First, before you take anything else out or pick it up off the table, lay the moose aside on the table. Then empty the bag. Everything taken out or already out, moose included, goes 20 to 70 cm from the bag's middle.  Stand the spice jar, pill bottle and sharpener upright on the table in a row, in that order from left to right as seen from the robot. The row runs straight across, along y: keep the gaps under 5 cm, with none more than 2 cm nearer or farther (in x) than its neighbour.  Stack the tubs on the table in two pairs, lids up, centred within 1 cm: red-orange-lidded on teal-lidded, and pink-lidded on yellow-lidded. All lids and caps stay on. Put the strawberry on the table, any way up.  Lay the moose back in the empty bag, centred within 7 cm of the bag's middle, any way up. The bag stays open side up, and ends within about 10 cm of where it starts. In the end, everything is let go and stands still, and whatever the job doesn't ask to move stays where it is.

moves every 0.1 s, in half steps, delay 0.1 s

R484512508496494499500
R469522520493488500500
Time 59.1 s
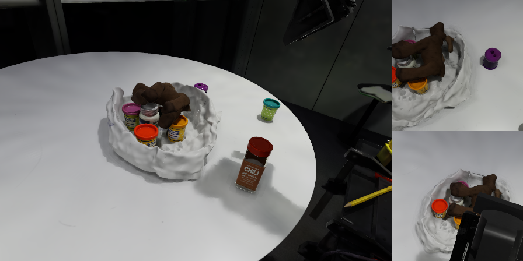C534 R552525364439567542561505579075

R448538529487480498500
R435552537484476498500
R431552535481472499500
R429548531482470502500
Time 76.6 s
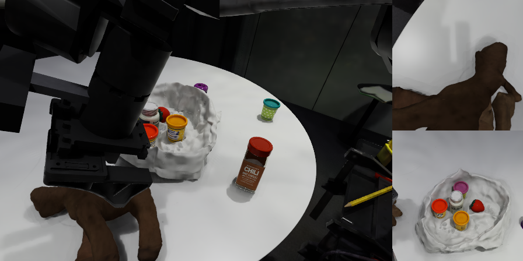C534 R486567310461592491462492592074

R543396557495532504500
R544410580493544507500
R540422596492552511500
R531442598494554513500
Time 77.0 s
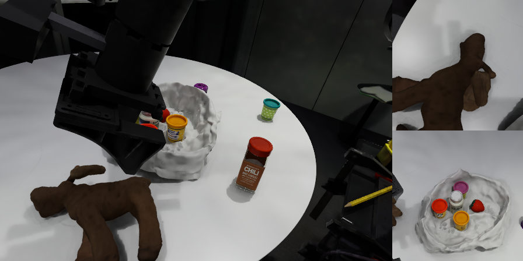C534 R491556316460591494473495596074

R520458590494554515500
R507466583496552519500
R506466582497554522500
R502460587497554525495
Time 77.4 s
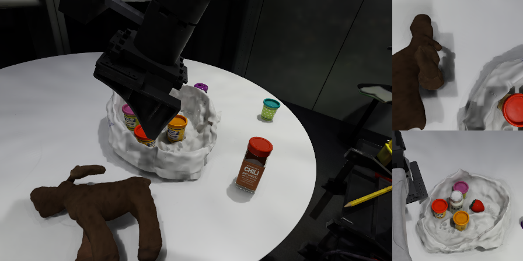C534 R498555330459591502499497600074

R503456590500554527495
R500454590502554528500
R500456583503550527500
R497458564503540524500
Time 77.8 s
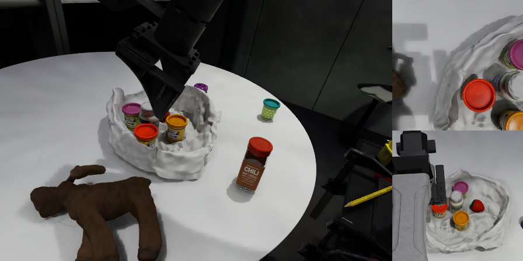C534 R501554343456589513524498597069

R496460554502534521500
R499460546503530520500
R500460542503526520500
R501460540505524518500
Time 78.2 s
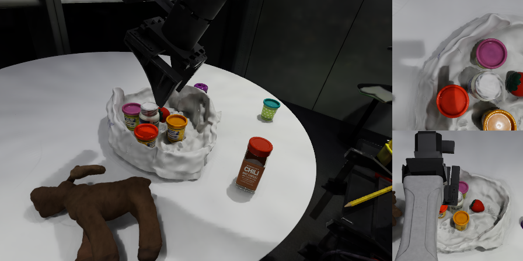C534 R501554350455587520539499592069

R501460537503522517500
R498460528504516515500
R500462524504514515500
R501462523504514515500
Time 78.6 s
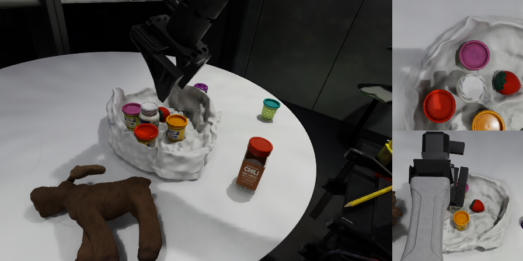C534 R502554354455586524546500589069

R502462526504514515500
R501460530504516515500
R500460527505514513500
R501462520504510512500
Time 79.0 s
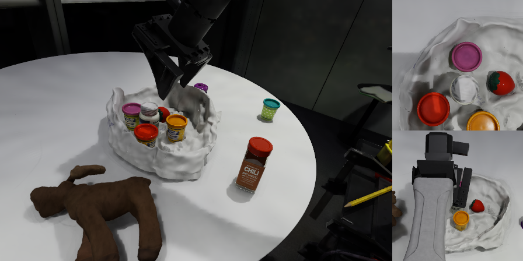C534 R502554356455585526550500587069

R498462513504508512500
R498462510504506512500
R498462510504506512500
R498462510504506512500
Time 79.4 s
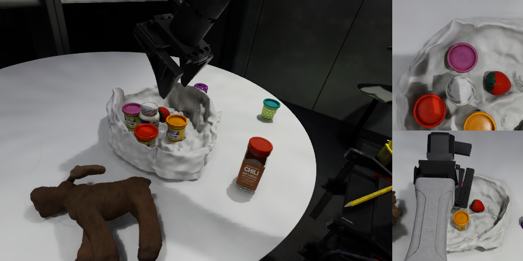C534 R502554357455585527551500586069

R499466509505504511500
R500476507503504507500
R499494504
R500508500
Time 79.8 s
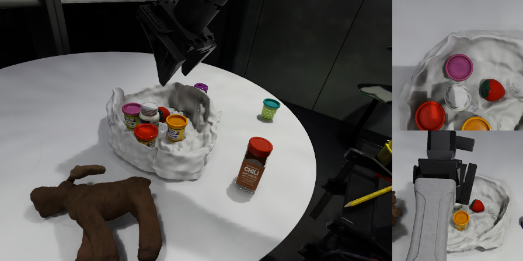C534 R501548358451582530553501585069

R501510498
R501510498
R501510498
R501510498
R501510498
R501510498
R501510498
R501508498
R501510498
R501508498
R501504498
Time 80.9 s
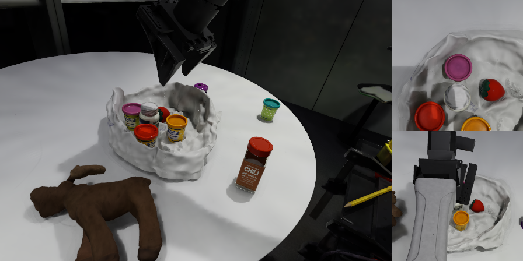C534 R502549358451582530554501584069

hold
hold
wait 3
R485508507
R474518513
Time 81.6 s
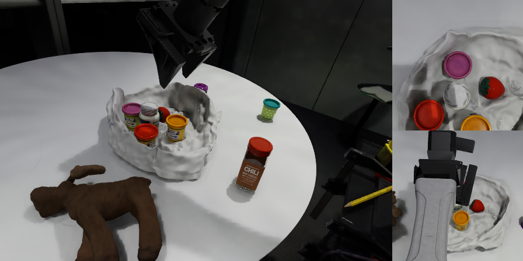C534 R502550358452583530554501584069

R456536525
R444548534
R451542534
R455542532
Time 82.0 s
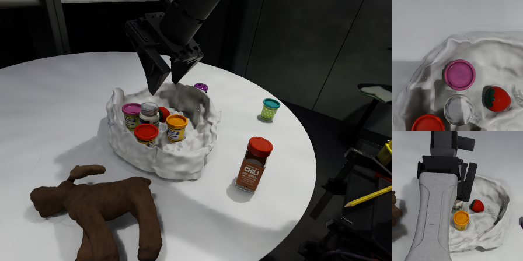C534 R496556361453583529554501584069

R459538527501498506500
R456532525501496508500
R461532521503496510500
R469528517501498508500
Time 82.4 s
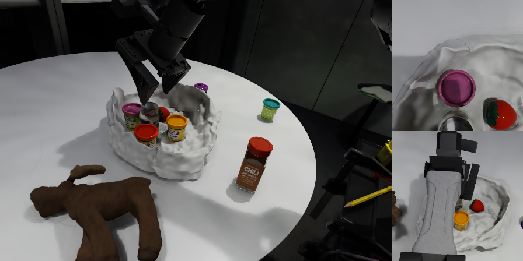C534 R491564365455584530555500584069

R475522514501498508500
R478520511501498508500
R481514509503498507500
R485516507501498506500
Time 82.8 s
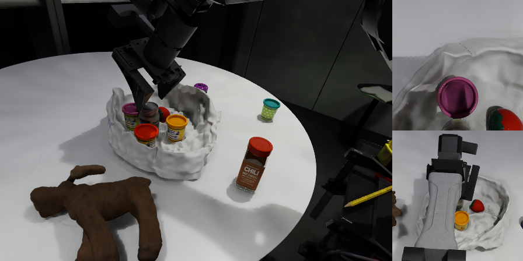C534 R489568366453583530555500584069

R491522506
R494528505
R497532505
R497534505
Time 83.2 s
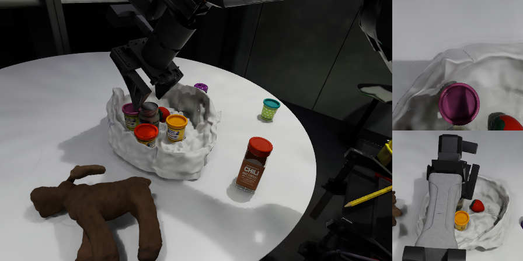C534 R487569366452582531555501584069

R498528503
R498522503
R498516503
R498514503
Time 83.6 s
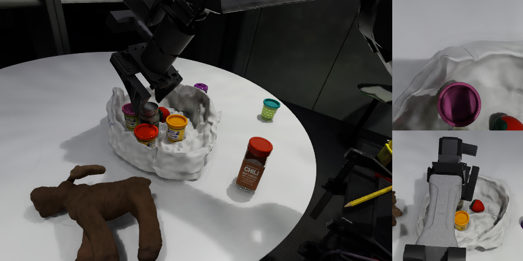C534 R487571366452582531555501584069

R499516504
R499514504
R500514503
R502510501
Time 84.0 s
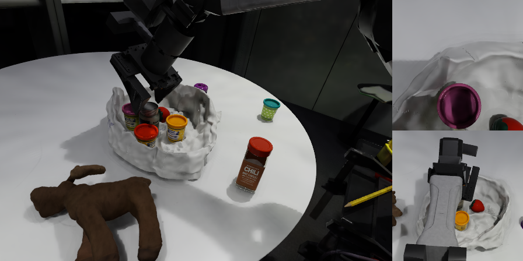C534 R487571367452582530555501584069

R500506500
hold
hold
hold
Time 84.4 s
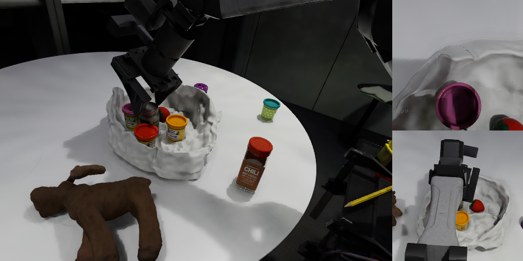C534 R487573367451582530554501584069

hold
hold
R501500498500500500460
R501500498500500500460
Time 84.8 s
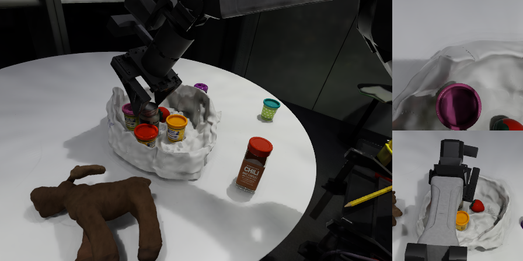C534 R487573367451582530554501584062

R501498498500500500464
R500496500500500500483
R500496500500500500484
R500496500500500500484
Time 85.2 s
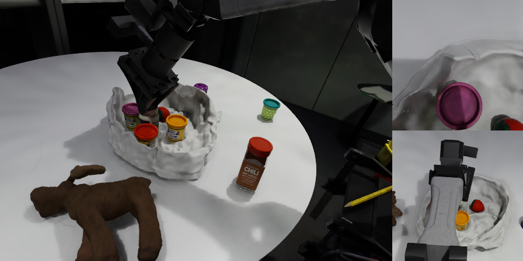C534 R487573367451582530554502584037

hold
hold
hold
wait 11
R497496500
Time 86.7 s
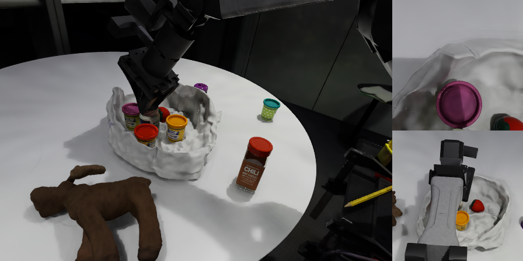C534 R487573367452583529554501584037

R497498500
R497498500
R497496500
R497498500
R497498500
R497498500
R497498500
R497498500
R497498500
R497498500
R497498500
R497474500
R497450500
R498406499
R503376500
R530370489
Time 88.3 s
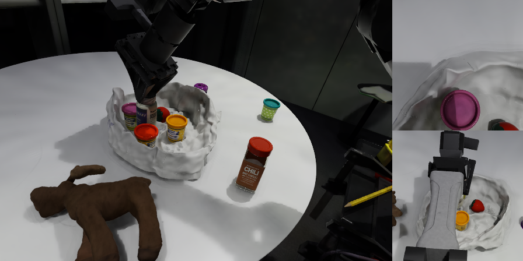C534 R485562368448580531554502584037

R560386481496500488490
R598446471493498478490
R621474467492498477490
R624478470494498484490
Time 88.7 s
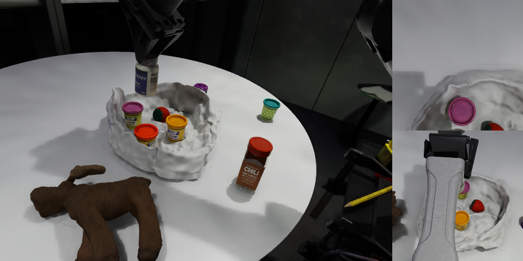C534 R489545366448579531553502585037

R605472479
R585474487503498507490
R577486488503498510490
R550490491503498510490
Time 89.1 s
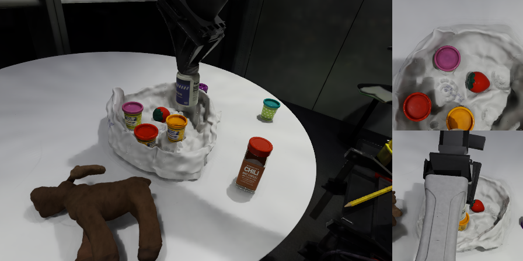C534 R509544362454584528553500585037

R550494491503498510490
R556496490503498510490
R578502484503498507490
R561494489503498507490
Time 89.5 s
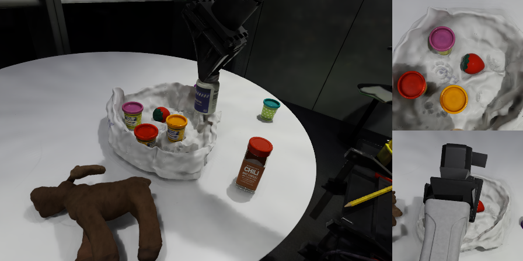C534 R519547359453584528553501585037

R559494490504498508490
R560498488504496508490
R578508484502496504490
R562504488
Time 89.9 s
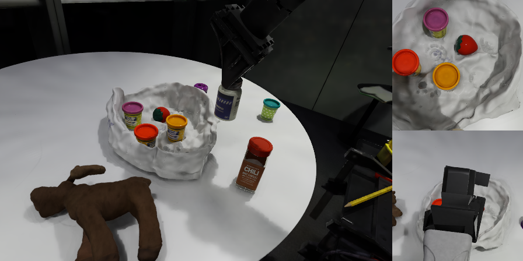C534 R530548357452583528552501585037

R560508488
R564516486502498504490
R580528480
R565520484
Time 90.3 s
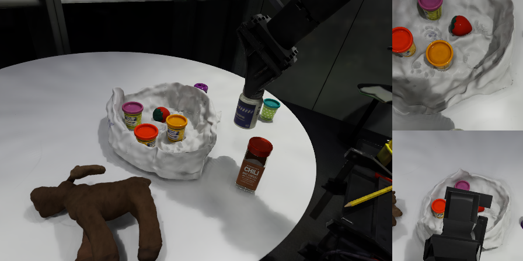C534 R541550355451583528552501586037

R551530490
R543544491501496506490
R552562488
R541550490
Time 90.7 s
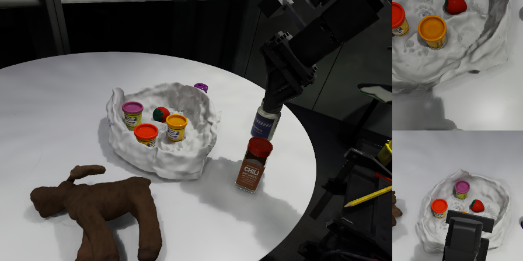C534 R551556353451583528552501586037

R519544494
R500536500504498508490
R499540502504498508490
R502538501
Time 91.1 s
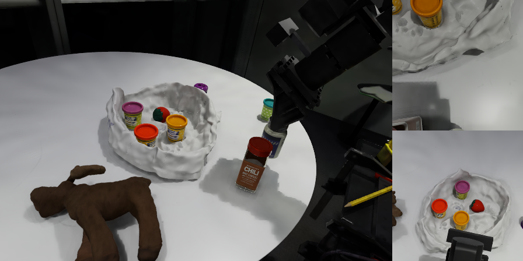C534 R555565351452583527551501586037

R500532503
R499524502
R500524503
R503528500
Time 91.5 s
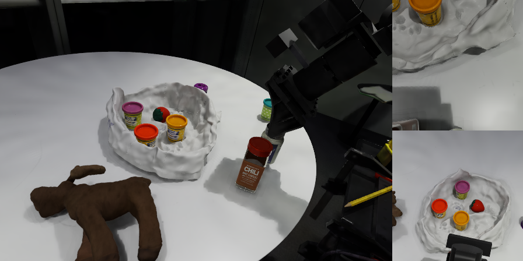C534 R555568352449581528551501586037

R507532497
R508532496
R508532496
R507526497
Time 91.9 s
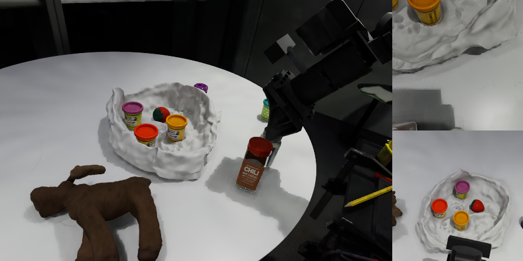C534 R554571352449581529550501586037

R507522497
R507516497
R508514496
R511516495
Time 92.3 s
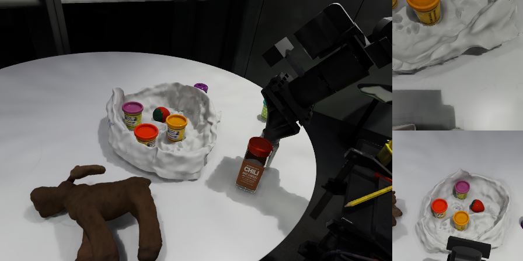C534 R554572352448580529550501586037

R512516494
R511514495
R507508497
R503504500
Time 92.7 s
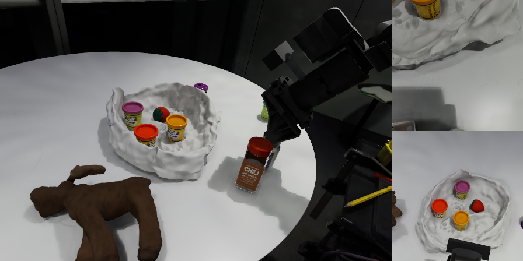C534 R555574352449581528550502586037

hold
hold
R503502500498500499527
R503502500500500497527
R501502498498500499523
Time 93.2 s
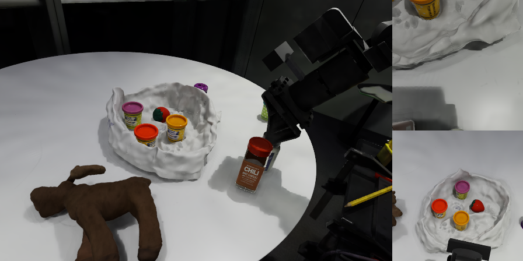C534 R555574352449581528550502586050

hold
hold
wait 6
R501480498
R501460498
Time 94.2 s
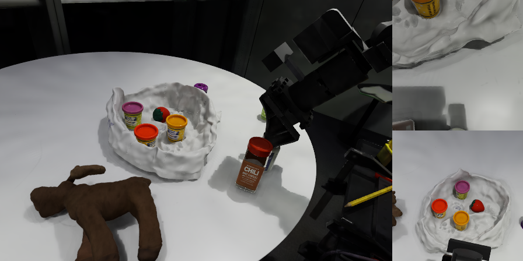C534 R555574352450582528550502586063

R497422500
R488384506
R466368510504494505500
R453374511503490502500
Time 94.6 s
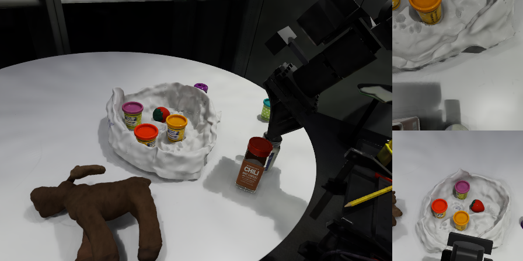C534 R554564352450582527550502586063

R443418509500486497500
R437464510497482493500
R441496505495480489500
R435508506497480490507
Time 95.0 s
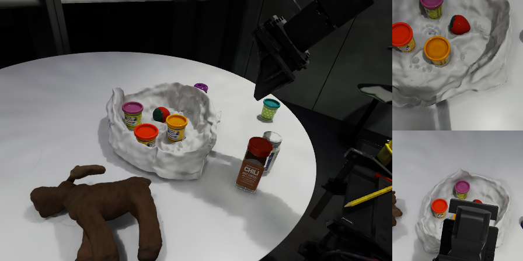C534 R543550357447580526546502589063

R423502512500478497507
R418496516502480501500
R424500515502480504500
R433502512502482504500
